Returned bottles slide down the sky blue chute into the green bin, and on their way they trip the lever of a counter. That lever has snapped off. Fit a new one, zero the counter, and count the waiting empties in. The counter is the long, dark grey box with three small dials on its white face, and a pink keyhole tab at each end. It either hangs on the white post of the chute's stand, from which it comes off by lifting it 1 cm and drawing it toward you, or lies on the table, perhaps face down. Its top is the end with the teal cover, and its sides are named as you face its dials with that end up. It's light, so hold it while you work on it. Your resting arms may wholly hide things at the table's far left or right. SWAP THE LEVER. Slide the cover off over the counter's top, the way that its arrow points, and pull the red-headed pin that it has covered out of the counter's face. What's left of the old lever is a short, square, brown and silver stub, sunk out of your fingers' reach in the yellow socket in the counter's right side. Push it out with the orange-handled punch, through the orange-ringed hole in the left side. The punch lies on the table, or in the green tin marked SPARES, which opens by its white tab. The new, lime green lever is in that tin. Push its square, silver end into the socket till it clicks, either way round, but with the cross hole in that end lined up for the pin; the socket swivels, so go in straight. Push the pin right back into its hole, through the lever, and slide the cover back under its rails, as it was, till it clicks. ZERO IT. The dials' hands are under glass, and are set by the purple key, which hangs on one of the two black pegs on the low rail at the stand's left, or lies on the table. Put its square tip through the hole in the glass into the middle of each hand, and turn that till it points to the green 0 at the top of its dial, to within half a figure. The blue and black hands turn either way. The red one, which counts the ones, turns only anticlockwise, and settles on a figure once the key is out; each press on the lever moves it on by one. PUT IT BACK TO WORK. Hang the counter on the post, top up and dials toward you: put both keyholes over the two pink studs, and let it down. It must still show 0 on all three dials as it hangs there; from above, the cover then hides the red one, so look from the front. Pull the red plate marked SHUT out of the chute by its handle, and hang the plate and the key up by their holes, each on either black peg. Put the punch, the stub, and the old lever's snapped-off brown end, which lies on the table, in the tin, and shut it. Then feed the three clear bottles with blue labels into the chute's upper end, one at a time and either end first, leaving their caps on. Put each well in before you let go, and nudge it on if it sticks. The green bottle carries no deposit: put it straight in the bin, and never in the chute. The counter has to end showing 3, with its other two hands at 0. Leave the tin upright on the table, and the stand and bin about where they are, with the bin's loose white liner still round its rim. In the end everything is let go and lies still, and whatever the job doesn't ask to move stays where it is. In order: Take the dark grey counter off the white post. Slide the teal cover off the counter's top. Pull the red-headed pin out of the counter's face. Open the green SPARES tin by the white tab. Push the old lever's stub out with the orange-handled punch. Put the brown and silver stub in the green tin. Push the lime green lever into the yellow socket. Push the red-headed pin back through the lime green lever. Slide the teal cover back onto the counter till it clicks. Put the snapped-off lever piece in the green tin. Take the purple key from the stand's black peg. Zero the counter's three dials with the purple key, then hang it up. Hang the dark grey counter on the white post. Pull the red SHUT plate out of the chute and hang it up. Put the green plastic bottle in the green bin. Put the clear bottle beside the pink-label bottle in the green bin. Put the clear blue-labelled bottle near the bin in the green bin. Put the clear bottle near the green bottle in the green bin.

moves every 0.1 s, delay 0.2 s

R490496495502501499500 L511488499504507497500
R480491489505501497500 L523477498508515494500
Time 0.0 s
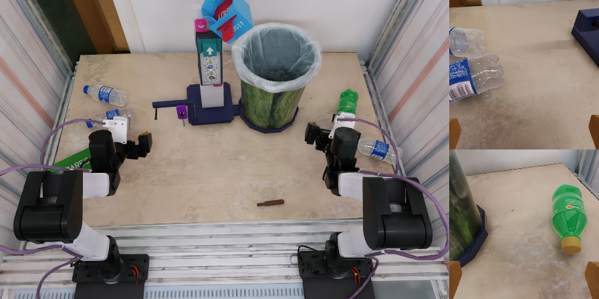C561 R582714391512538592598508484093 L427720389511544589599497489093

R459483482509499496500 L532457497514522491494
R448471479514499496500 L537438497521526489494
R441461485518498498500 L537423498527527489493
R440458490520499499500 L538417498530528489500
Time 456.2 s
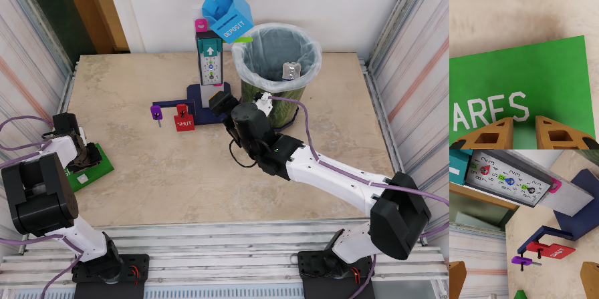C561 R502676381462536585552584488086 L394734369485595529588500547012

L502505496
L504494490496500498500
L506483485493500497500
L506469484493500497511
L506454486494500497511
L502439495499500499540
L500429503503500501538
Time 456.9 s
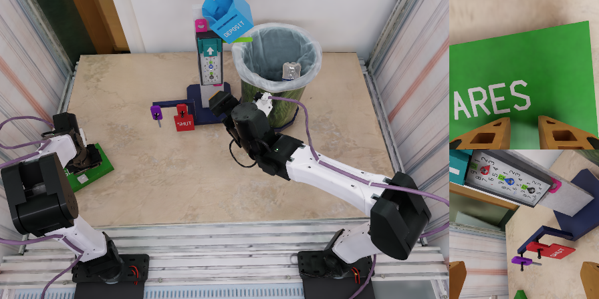C561 R502676381462536585552584488086 L395733366487596523588501547020

L499436505505500501522
L499446504505500501500
L501462499503500500500
L501471497
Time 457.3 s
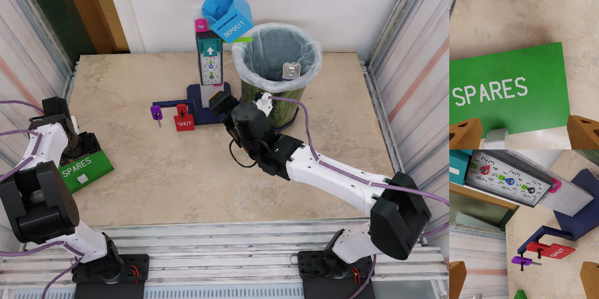C561 R502676381462536585552584488086 L394719369486596525588501547060

L501474497503500500500
L501475499504500501500
L501474501505501501500
L500474501505501501500
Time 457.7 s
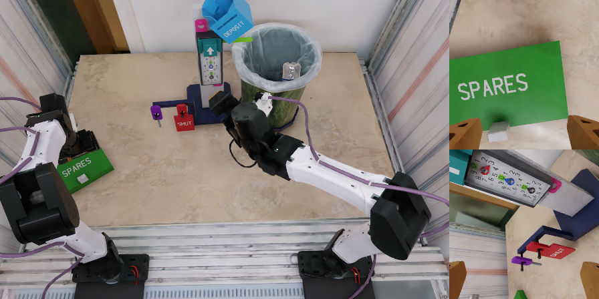C561 R502676381462536585552584488086 L394717368486596523588501547060

L500477502505500501500
L500485501
L501496499
L501501499
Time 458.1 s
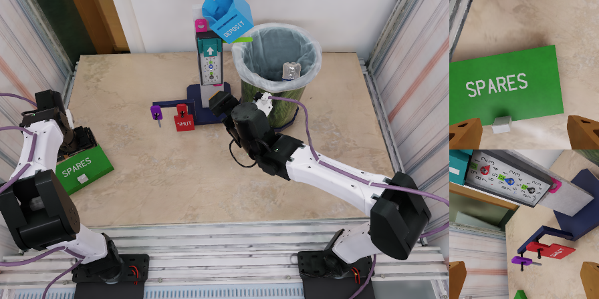C561 R502676381462536585552584488086 L394711368485595527588501547060

hold
hold
hold
hold
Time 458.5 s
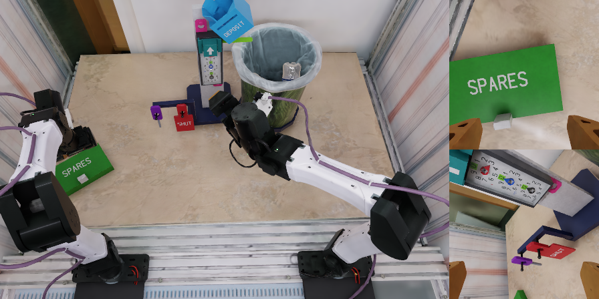C561 R502676381462536585552584488086 L394710368485595527588501547060

hold
hold
hold
hold
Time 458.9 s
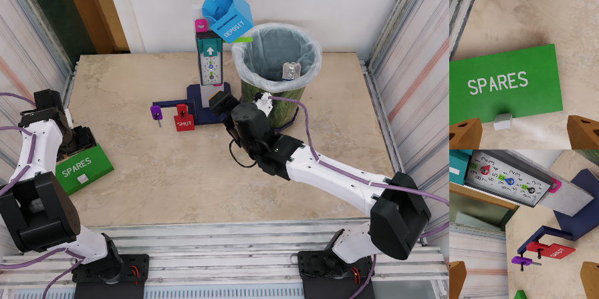C561 R502676381462536585552584488086 L394710368485595527588501547060

hold
hold
hold
hold
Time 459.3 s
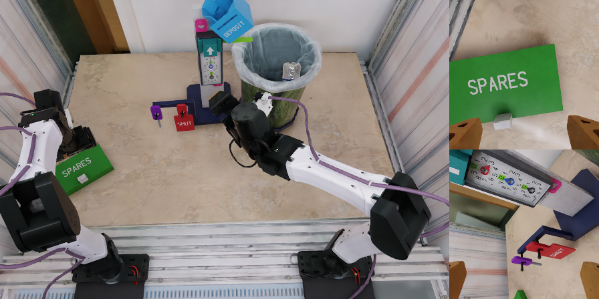C561 R502676381462536585552584488086 L394710368485595527588501547060

hold
hold
hold
hold
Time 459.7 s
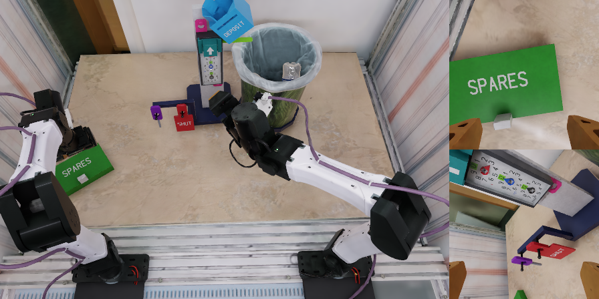C561 R502676381462536585552584488086 L394710368485595527588501547060

done
